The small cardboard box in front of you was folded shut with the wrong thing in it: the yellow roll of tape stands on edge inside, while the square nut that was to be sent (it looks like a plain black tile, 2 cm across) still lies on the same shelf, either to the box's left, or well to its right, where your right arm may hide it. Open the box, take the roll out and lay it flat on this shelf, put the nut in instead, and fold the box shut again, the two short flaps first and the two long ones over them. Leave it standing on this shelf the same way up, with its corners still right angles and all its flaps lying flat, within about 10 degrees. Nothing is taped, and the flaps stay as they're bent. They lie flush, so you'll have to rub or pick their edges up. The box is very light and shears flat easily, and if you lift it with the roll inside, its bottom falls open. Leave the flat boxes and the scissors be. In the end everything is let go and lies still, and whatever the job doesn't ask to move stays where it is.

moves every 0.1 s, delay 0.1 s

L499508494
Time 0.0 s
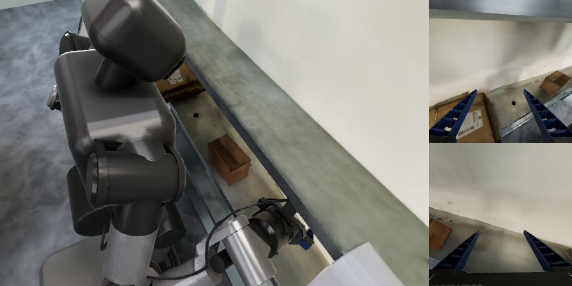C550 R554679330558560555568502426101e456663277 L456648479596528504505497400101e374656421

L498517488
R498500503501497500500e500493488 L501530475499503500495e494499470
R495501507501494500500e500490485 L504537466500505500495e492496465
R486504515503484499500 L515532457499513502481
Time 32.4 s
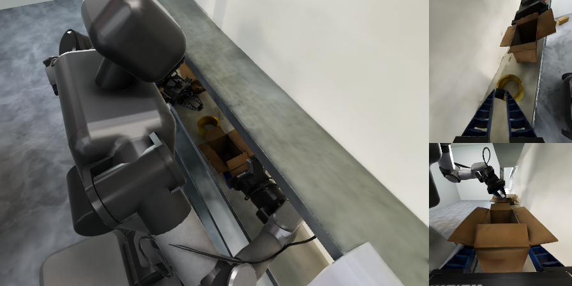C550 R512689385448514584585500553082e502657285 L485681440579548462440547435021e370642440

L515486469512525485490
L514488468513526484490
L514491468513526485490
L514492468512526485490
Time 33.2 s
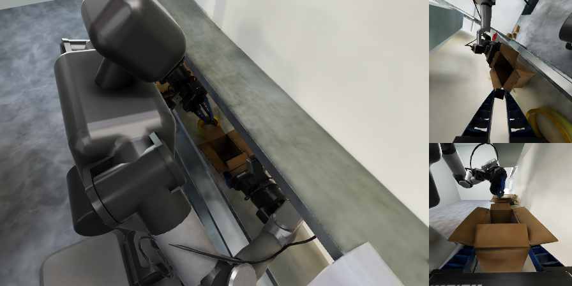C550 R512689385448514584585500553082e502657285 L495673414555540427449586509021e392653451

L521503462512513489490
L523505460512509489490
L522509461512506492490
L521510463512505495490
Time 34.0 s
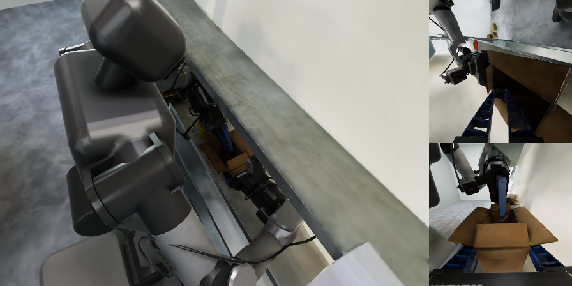C550 R512689385448514584585500553082e502657285 L511683388545561435464579549021e419660452

L509517483513502507490e544491504
L508517485512502507490e543486505
L505519493513501507490
L503519495512501507490
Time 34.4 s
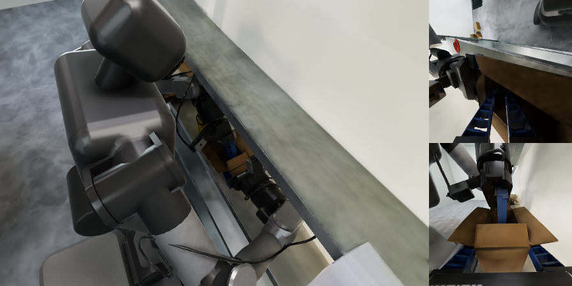C550 R512689385448514584585500553082e502657285 L514691382536577447456564563021e436657452

L502517497509501506490e527486503
L502514498507501505490e524482507
L501513502507501503490
L500511501506500503490
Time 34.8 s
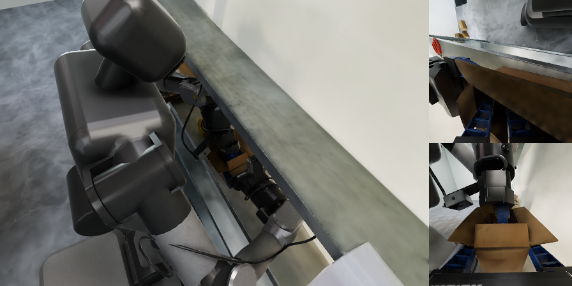C550 R512689385448514584585500553082e502657285 L515697381529586457451552570021e447653452

L500507500504500502490e512486506
L501504500e512482510
L500503504
L500502502
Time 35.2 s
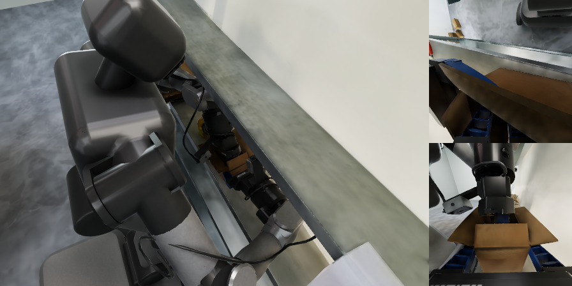C550 R512689385448514584585500553082e502657285 L515700381527588461451548573021e451649454

hold
hold
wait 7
L500500500500500501514
hold
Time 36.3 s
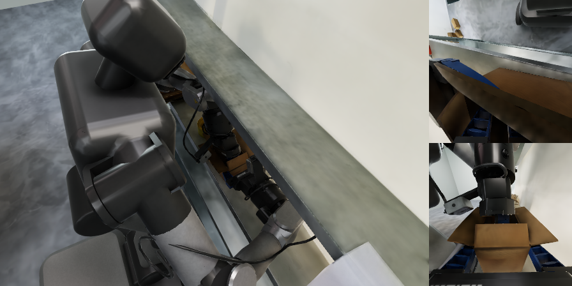C550 R512689385448514584585500553082e502657285 L515700381527588461450547573022e451648454

L500499500500500500506
Le506486508
L500496500498500499500e503484512
L500492503498501497500
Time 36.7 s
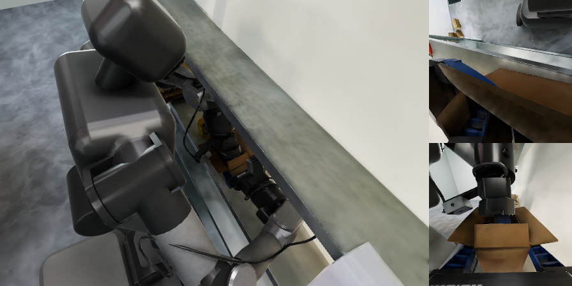C550 R512689385448514584585500553082e502657285 L515700381527588460450548572031e451646456

L499483500492500495500
L499476500488499492500
L498472505484498489495
L495470508480498488495
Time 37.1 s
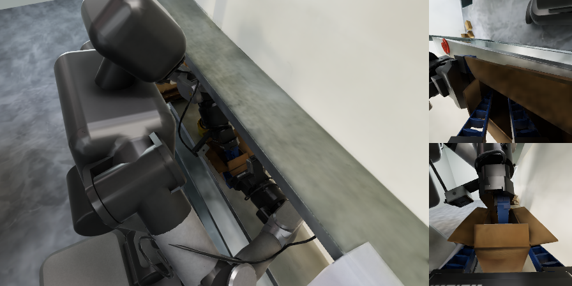C550 R512689385448514584585500553082e502657285 L515692381536579450457562566030e444644461

L493472511478495492489
L493474511477493495491
L495478507477491505488
L497484503478490516492
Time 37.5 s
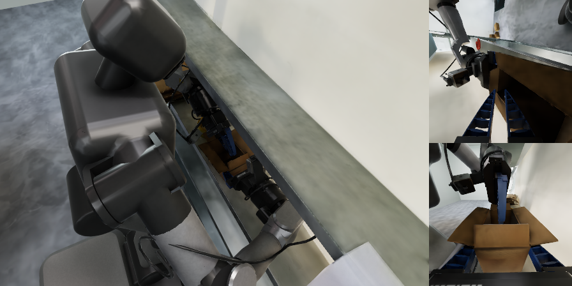C550 R512689385448514584585500553082e502657285 L514681384547557433463582544019e425643468

L501484501478491518491
L501485500479492518495
L501489500484494514493
L502492499490496509500e498507496
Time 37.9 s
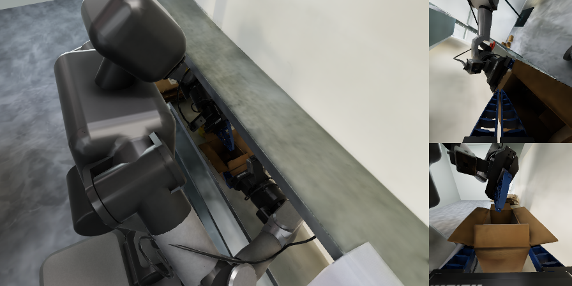C550 R512689385448514584585500553082e502657285 L512674384543544421438578510002e422643468

L501496500495497505500e498505497
L501498500498498501500
hold
hold
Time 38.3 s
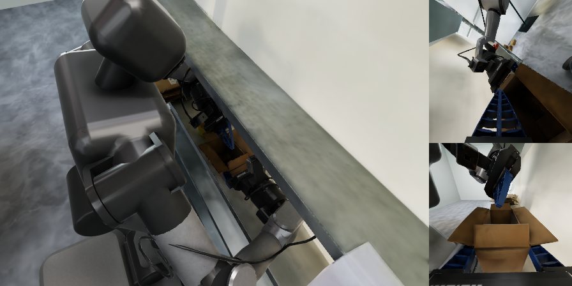C550 R512689385448514584585500553082e502657285 L512673384543541420434575503000e421645467

hold
hold
hold
hold
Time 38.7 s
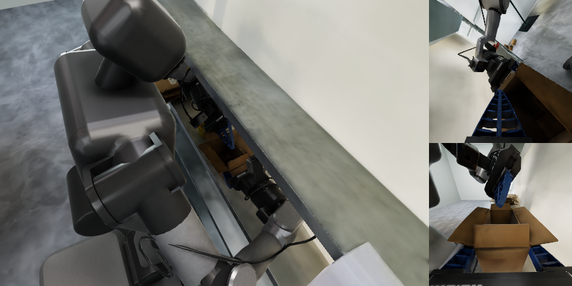C550 R512689385448514584585500553082e502657285 L513672384543541420434575503000e422644467

hold
L503499496497498504500
L505500492495496508500
L510501484493493513500
L513503479490489519500
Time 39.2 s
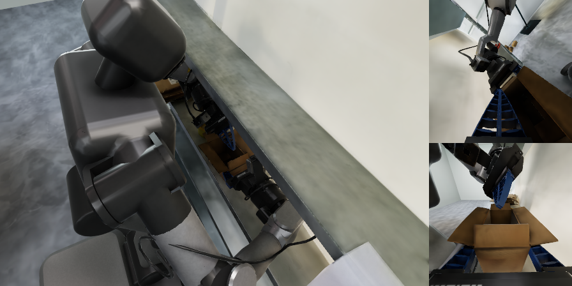C550 R512689385448514584585500553082e502657285 L513672383543541420429570498000e423645467

L509506485490489518500
L504511493492491516500
L499515502494492514500
L496517507495493512500
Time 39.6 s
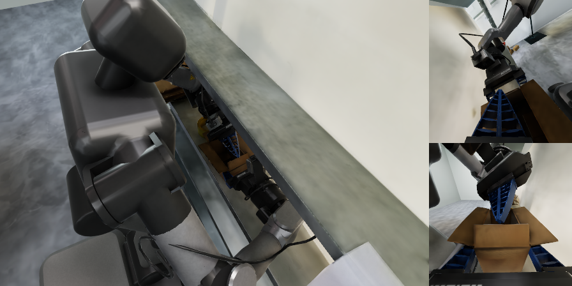C550 R512689385448514584585500553082e502657285 L517675377545541421414545475000e428647464

L494521510496494511500e488508495
L494518509495495510500e488509494
L497511505496496507500
L499508504498497504500
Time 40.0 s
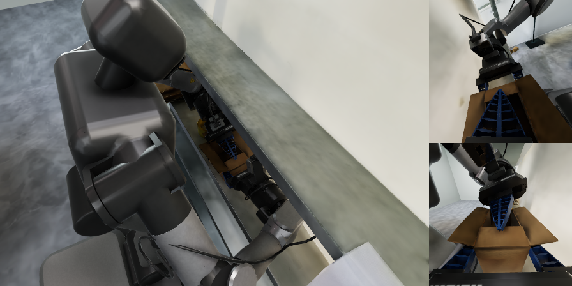C550 R512689385448514584585500553082e502657285 L515682380545543422411531466000e424649463

L496500509496497504500
L492493514494495506500
L484488529491492508500
L477485539488491509500
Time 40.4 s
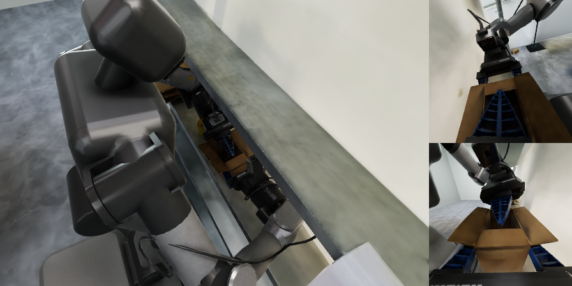C550 R512689385448514584585500553082e502657285 L512680385546540421411521458000e419648464

L474493548490493508500
L472497549493496505500
L473501549494496504500
L474502547494496504500e471497492
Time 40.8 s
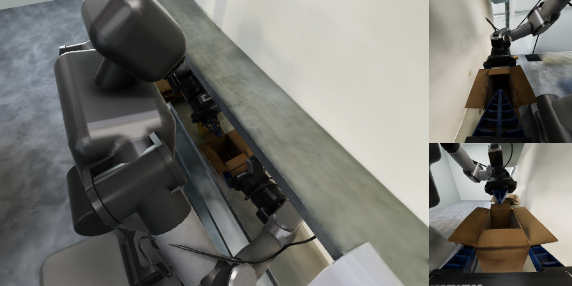C550 R512689385448514584585500553082e502657285 L501677403549533419413507450000e403643466

L479510538495497503500e481504490
L486516529496497502500
L492525515497498502500
L497530506
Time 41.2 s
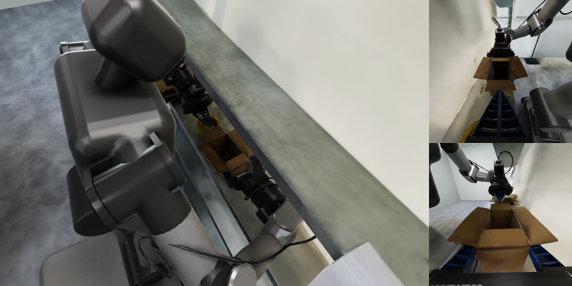C550 R512689385448514584585500553082e502657285 L493681417550530419415501447000e396643463

L502524494
L508515487
L511503484
L510495483499500499500
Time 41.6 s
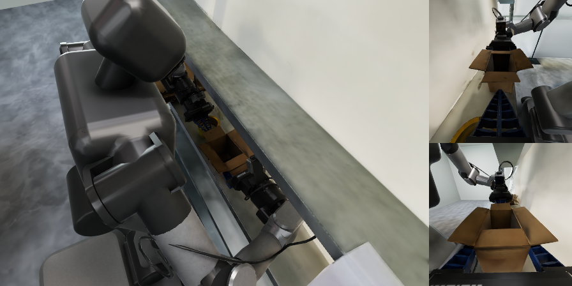C550 R512689385448514584585500553082e502657285 L495689414551530419415499447000e398647460

L507484487
L504478492498501498500
L505477493498501498500e501501500
L507479490497500498500
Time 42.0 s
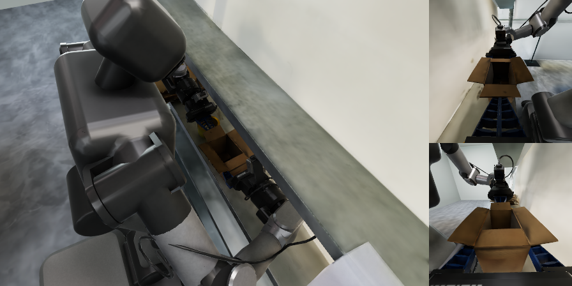C550 R512689385448514584585500553082e502657285 L497683409551527418415499447000e399648460

L510485483497500497500
L513491480497500498500
L512501479497500498500
L511508481497500497500
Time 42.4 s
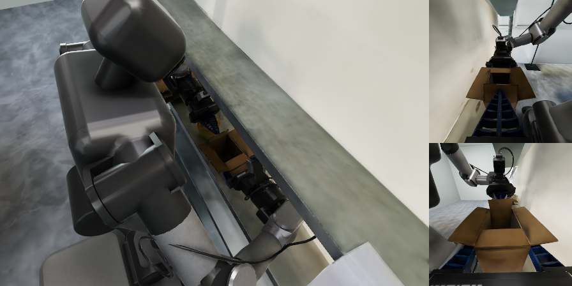C550 R512689385448514584585500553082e502657285 L502678403552522417415500447000e401650459

L507513487497500498500
L505513493
L502510497
L501507498
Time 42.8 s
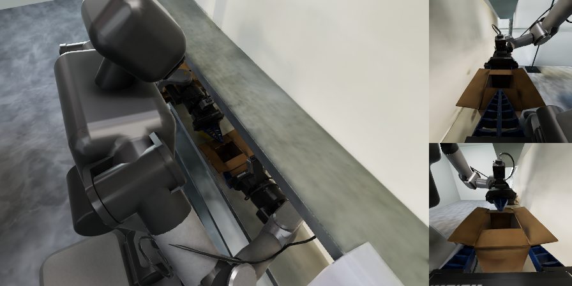C550 R512689385448514584585500553082e502657285 L504682398552519417415500447000e404655456

L496499507502500502515
L491492515505500503515
L489488520508500504526
L489488519508500504517
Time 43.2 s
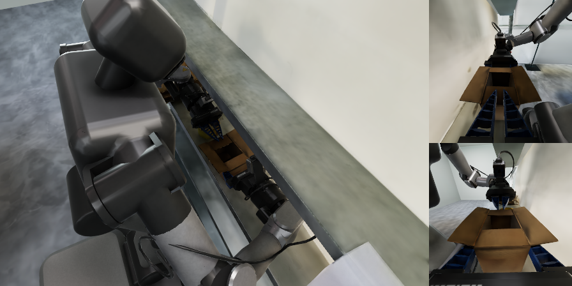C550 R512689385448514584585500553082e502657285 L502681402551524418415499447017e402652458

L494493511505500502509e494490507
L498499504
hold
hold
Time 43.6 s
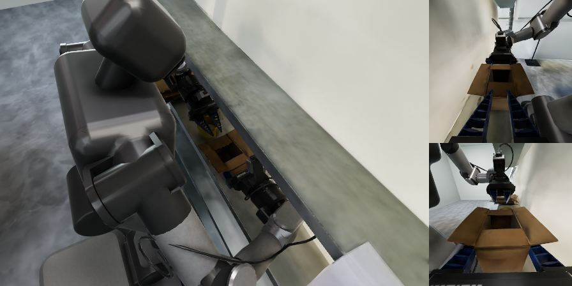C550 R512689385448514584585500553082e502657285 L500678406551530419415500447029e400647461

hold
L499502502500500500510
L498503504499500499510
L496505507499500499528
L494507510499500500523
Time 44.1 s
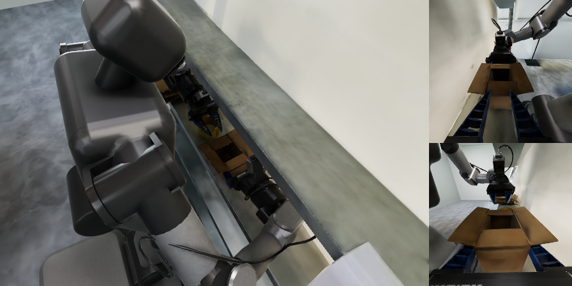C550 R512689385448514584585500553082e502657285 L499679407550529419415500447043e400648461

L495512509499500500531
L497516506499499500521
L500519501499499500526
L501521498499500501517
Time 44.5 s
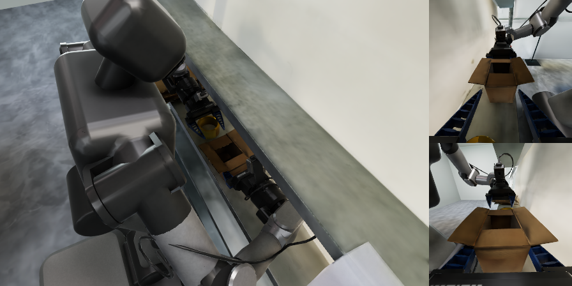C550 R512689385448514584585500553082e502657285 L498684410551528419415501447082e399650459

L505517491499500501514
L509511486500500500507
L511503481
L512497480
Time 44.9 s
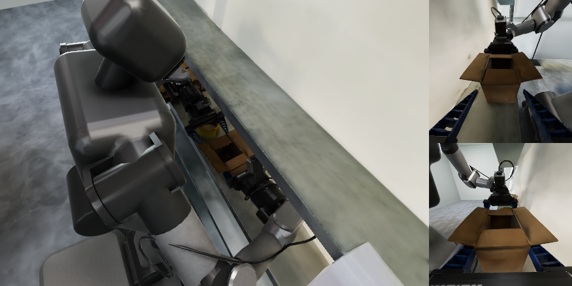C550 R512689385448514584585500553082e502657285 L500690406551528419415500447100e401653457

L508489484
L505485491
L502482497
L501479499e499496503
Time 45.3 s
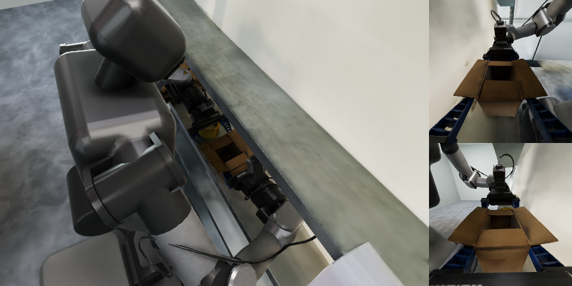C550 R512689385448514584585500553082e502657285 L503686400551528419415499447100e403653457

L501479499500500499492e499497502
L501483500500500499492
L500492501500500500476
L501495501500500500480
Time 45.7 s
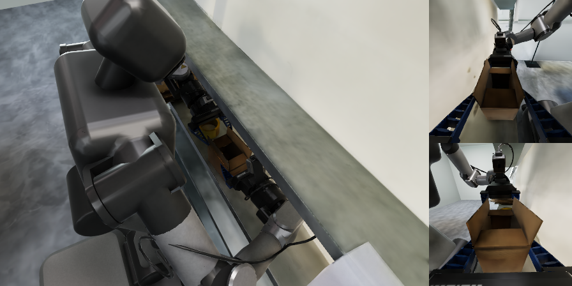C550 R512689385448514584585500553082e502657285 L503679400551528419415499447089e403652458

L500498500500500500470
L500499501500500499478
L500501501500500500471
L500503501500500500480
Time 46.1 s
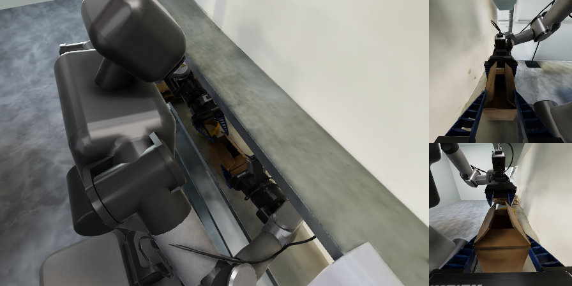C550 R512689385448514584585500553082e502657285 L503678400551528418415500447051e403652458

L500506500500500500479
L500507499500500500487
L500508499500500501490
L500509500500500501495
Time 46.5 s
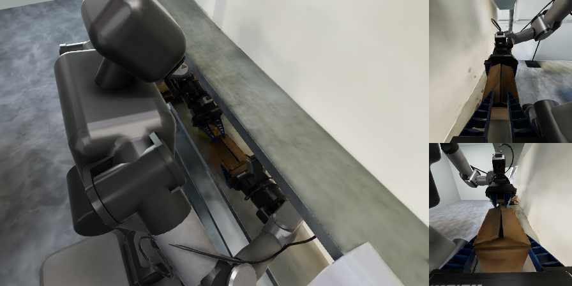C550 R512689385448514584585500553082e502657285 L503680400551528419415500447027e403652458

L500507500
L500505500
L500503500
hold
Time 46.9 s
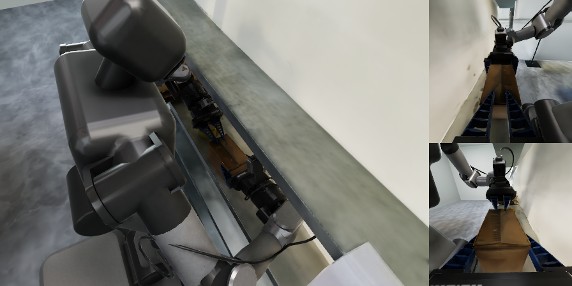C550 R512689385448514584585500553082e502657285 L503683400551528419415499447022e403653457

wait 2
L499499500
L499497501
R500500500500500500514 L498494503
R500500500500500500506 L497491504
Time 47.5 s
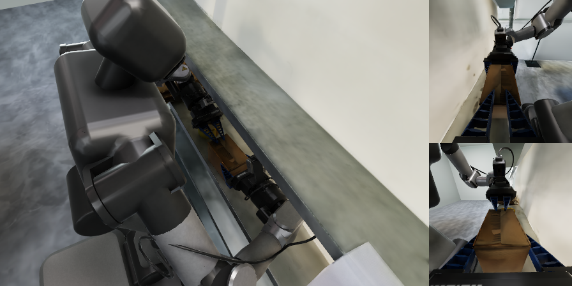C550 R512689385448514584585500553083e503657285 L503682400551528419415499447022e403653458

R504499494499501499511e506492492 L495490507
R507497489499501499506e508488488 L493491510
R512496480497500498508 L490493515
R515494474496500497505 L487494518
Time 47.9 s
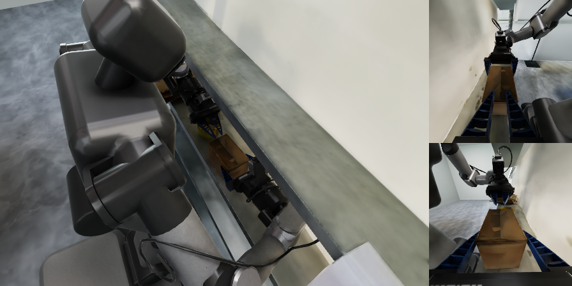C550 R514689382449515584585500552096e504653281 L501679404551528418415499447022e401650459

R520489468492503495500 L484495521502500501500
R522485464489505494500 L482495523504499502500
R517486470490504494500 L485496517504500502500
R512489479492504495500 L488497512504500502500
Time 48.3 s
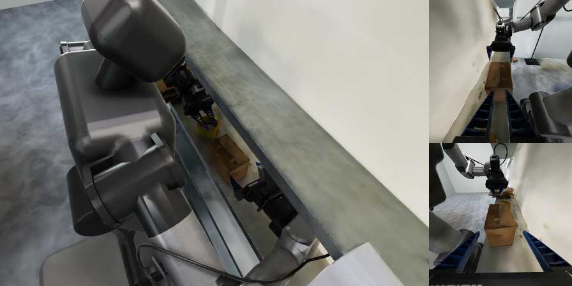C550 R522684370454528584588501548099e506645271 L494677412550532420415500447022e396645461

R506495490496502497500 L494498506
R502499496 L498499502
hold
hold
